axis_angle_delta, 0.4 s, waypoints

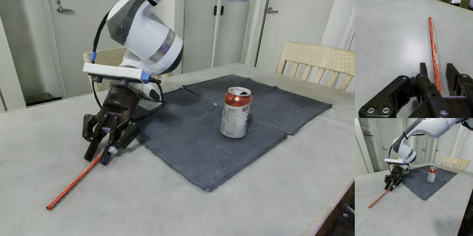R 577 379 15, -46 69 -55, 84 54 -3, 33. Camera 178 510 317, 67 -58 -46, -64 -77 4

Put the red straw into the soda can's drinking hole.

position: 0.2 0.1 0.0; rotation: 0.61 -0.65 0.45 0.2; gripper: 2.0
